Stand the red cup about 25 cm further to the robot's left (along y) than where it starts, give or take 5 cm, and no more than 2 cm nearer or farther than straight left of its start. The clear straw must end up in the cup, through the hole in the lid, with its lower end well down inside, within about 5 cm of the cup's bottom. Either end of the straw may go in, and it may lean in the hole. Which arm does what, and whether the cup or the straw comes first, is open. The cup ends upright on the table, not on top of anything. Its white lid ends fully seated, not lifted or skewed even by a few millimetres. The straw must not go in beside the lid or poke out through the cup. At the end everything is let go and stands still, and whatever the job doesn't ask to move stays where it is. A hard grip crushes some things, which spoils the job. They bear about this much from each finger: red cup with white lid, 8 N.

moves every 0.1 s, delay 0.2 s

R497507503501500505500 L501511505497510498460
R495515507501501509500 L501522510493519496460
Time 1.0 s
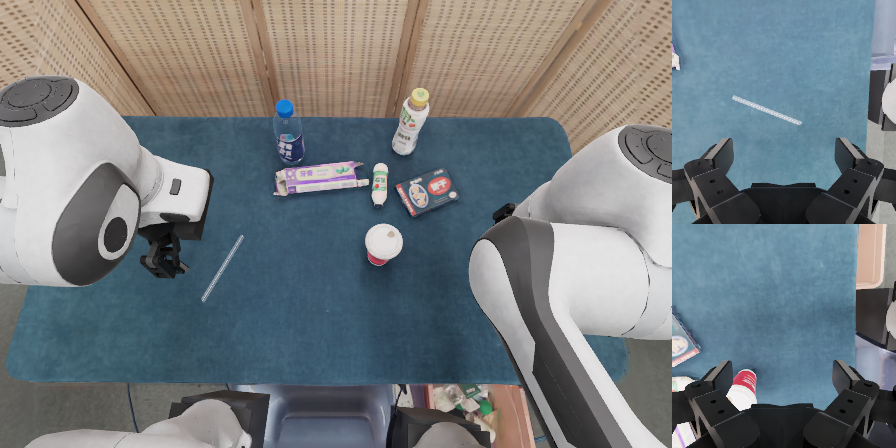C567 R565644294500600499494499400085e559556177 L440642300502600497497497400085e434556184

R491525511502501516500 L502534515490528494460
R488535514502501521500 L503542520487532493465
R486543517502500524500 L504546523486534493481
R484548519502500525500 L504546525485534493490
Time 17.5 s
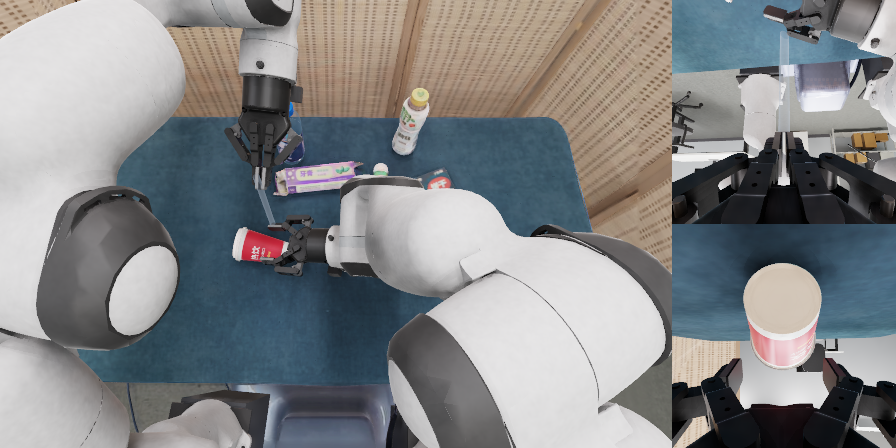C567 R460695320407535513486499401069e537569259 L469633324492558419600500490003e442569272

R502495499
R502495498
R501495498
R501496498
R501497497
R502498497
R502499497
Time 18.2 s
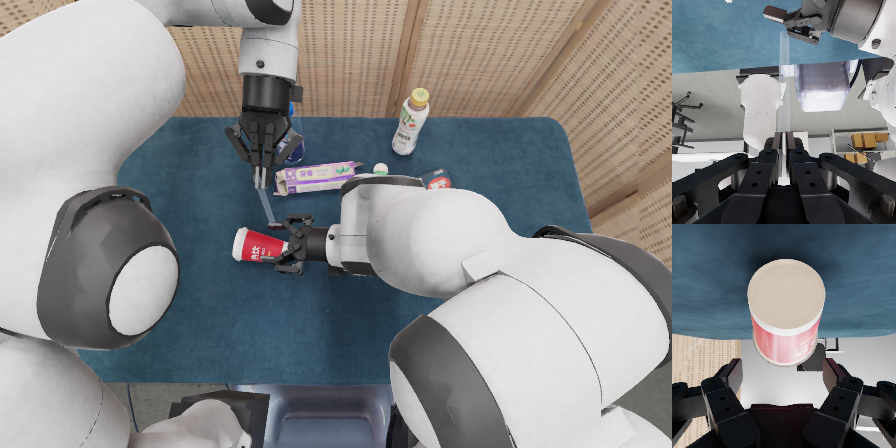C567 R460694320407534513486500401069e537568259 L469633324492558419599500490003e442569272

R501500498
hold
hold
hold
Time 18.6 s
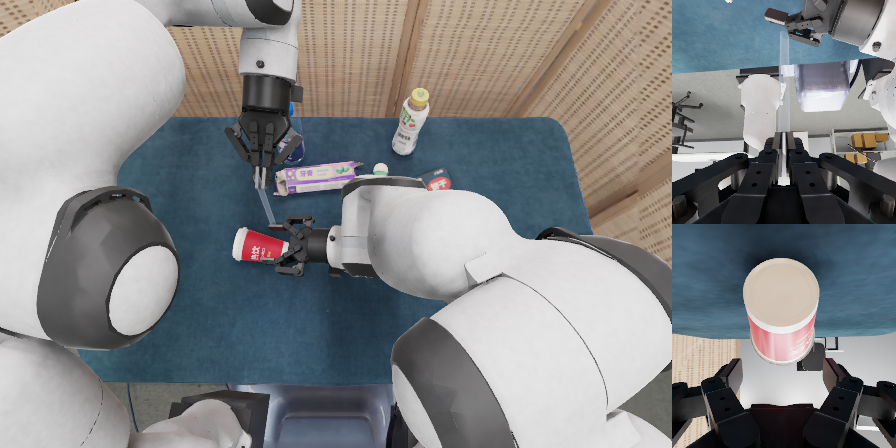C567 R461694319407534513486500401069e537568258 L469633324492558419599500490003e442569272

hold
R500500501500500500516 L487501499501497500497
R500500501500500500516 L475502499501494500497
R498501501498500489515 L458504499501489500497
R496502501496500479500 L444507498500485499497
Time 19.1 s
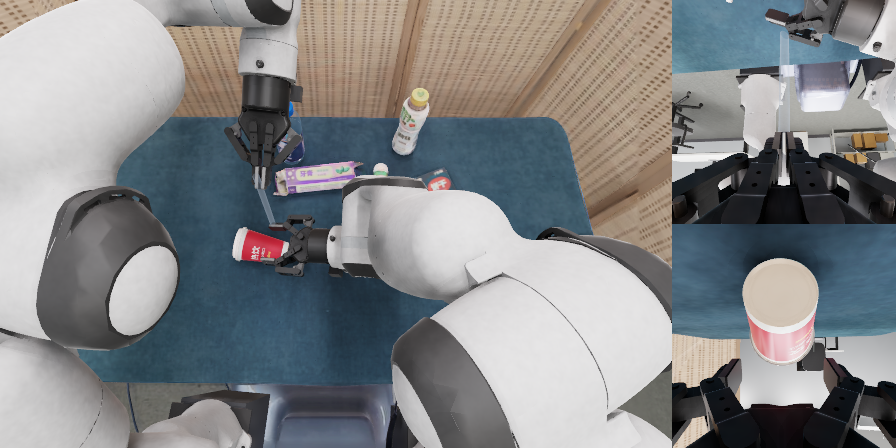C567 R461694319407534513486500401083e537567257 L468633324492558419600501491003e441568271

R493502501495499470500 L432510497501482498497
R488497499494498466500 L426512496501479497497
R487496501494498464500 L424512495502478497497
R489498502495498464500 L425512495502478496497
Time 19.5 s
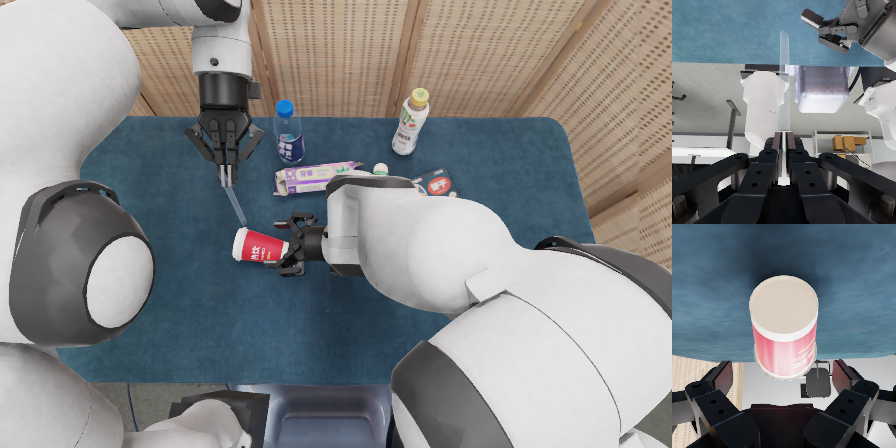C567 R461696319418555512485499401085e535565253 L449634325505558418600503508003e435566269

R491503505495499464500 L432512496502480496497
R494508506496500467500 L439512497502482497497
R496509508498501475500 L463510498502488497497
R498511509499501474500 L472510499503491497497
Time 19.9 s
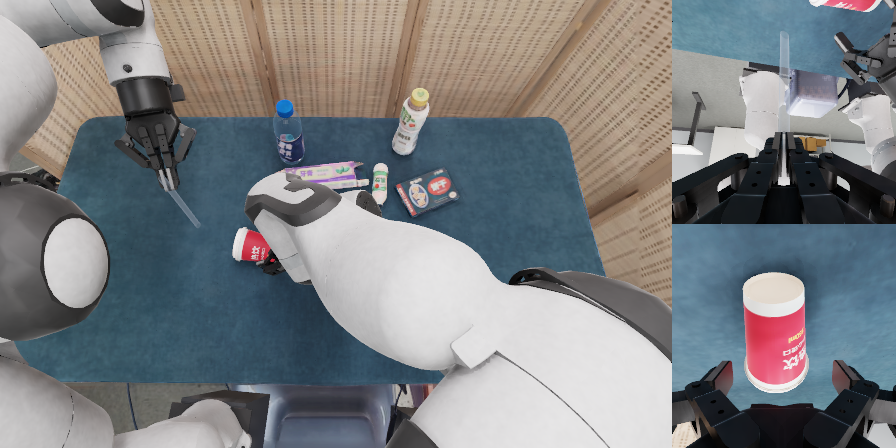C567 R459695318443582505487497401085e532562245 L425636323523558422595503530003e427565267

R499513511499500473500 L475510501503492498497
R500512512499500477500 L483510501502494498497
R495516510499500478500 L483509501502495497497
R494520510499499479500 L483509502502495497497
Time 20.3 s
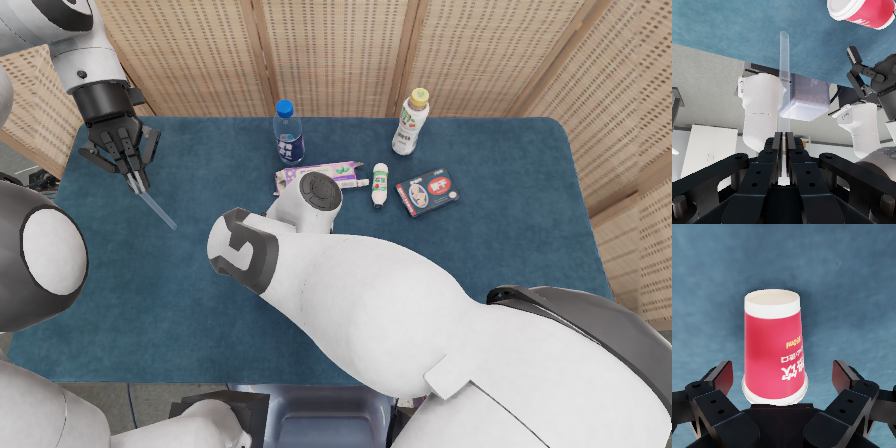C567 R460695317465594503485497401085e528563242 L415637322530558425592503539003e423565266

R492527512500499483500 L488509503502496497497
R490533514501499489500 L493509504502497497497
R489537514502499493500 L497509504502499497497
R490539514502499495500 L499509504502500497497
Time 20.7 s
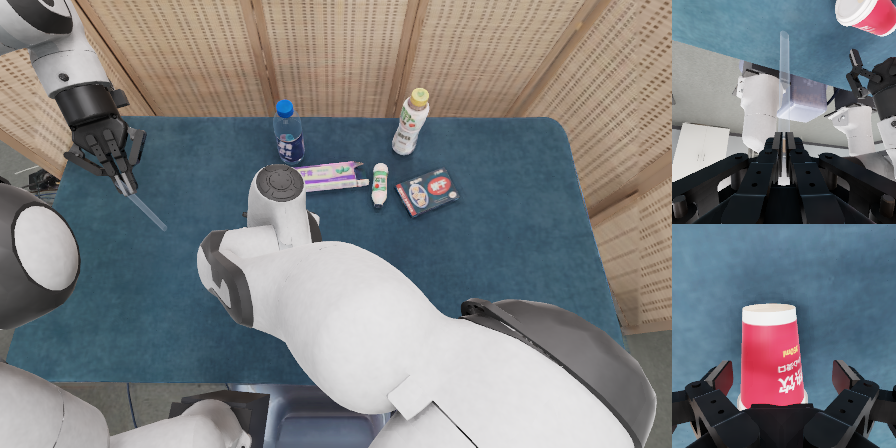C567 R460699317479598500485497401085e522565241 L412637321534558426590503544003e421565265

R490533514503499496500 L499509504502500497497
R488527514503499498500 L499509504502500497497
R487519514503499499500 L499508503
R488513513503500500500 L499506502
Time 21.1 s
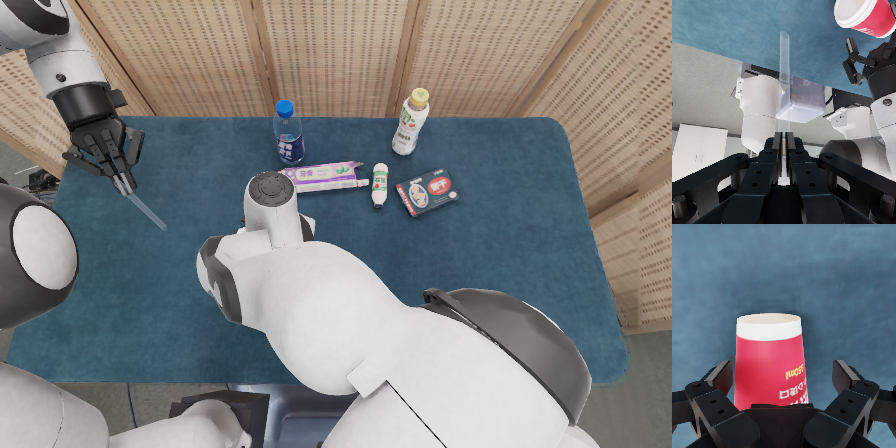C567 R460707317483598499486497401085e518569244 L412637322534559427590502544003e421565265

R489509513503500500500 L499503500
R490507512503500500500
R490508511503500500500
R490508511503500500500
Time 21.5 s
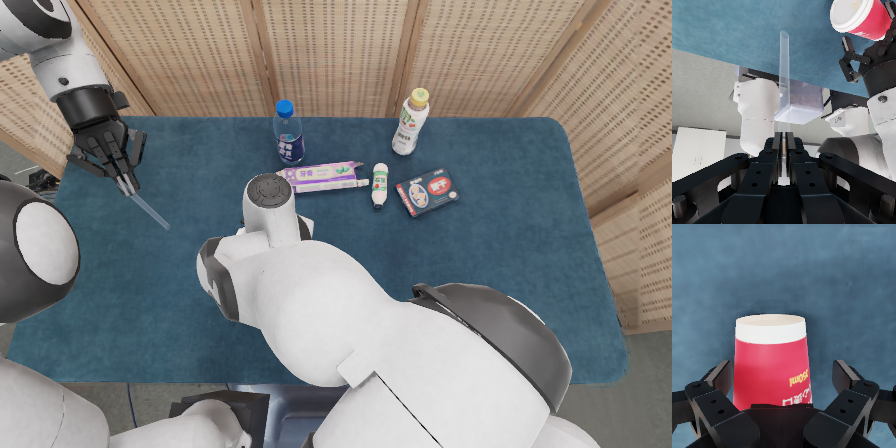C567 R460708318483599499486497401085e516571245 L411639323535559427590500544003e421566266

R491508509
R494507507
R497505504
R499502502
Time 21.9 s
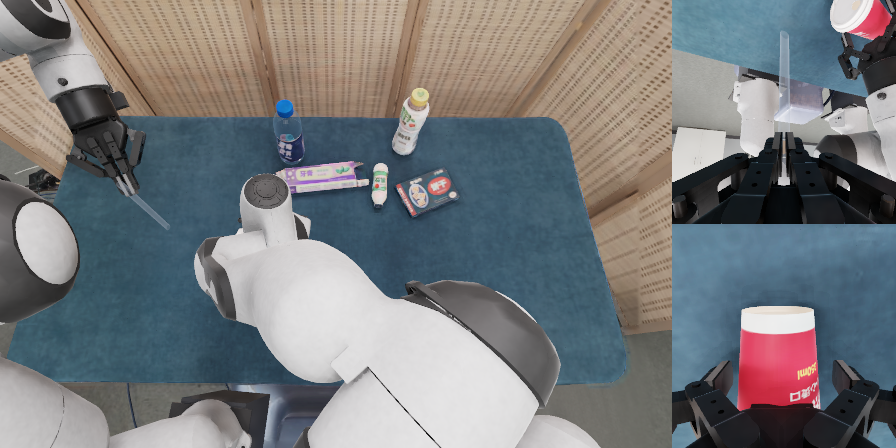C567 R457710320482598502486499401085e515572246 L411639323536559427590500544003e420566266

hold
R501497500
R501496499
R502497499
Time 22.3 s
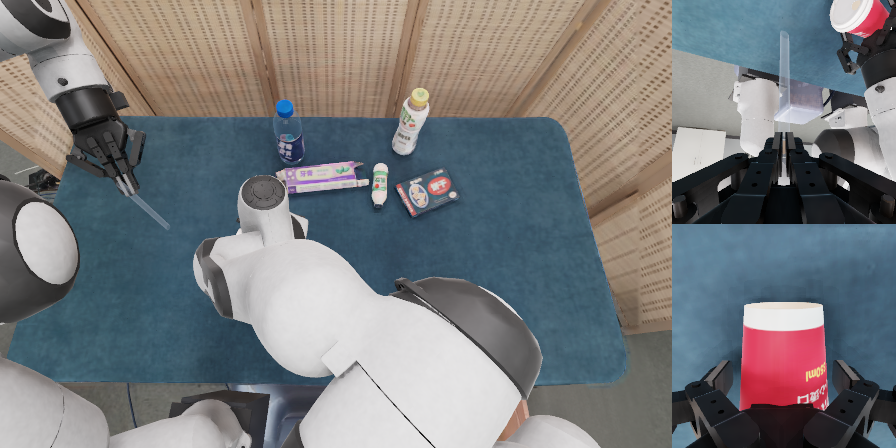C567 R456711320483598502485500401085e514574246 L411639323536559427590500544003e421566266

R502497498
R502497498
R501497498
R501497498
